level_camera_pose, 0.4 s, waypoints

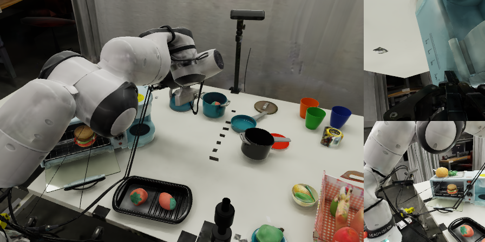R -122 590 995, -71 57 41, -61 -22 -76, 1. Camera 783, 0 60 80, 100 0 0
R469647499429557541439478424001

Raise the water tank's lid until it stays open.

R467645499429558539439476425000
